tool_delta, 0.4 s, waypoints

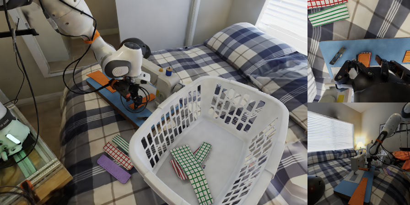R -110 645 644, -8 100 -1, -69 -5 72, 66. Camera 732, 1 70 71, 100 -2 0

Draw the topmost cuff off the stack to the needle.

R494490510502501498501
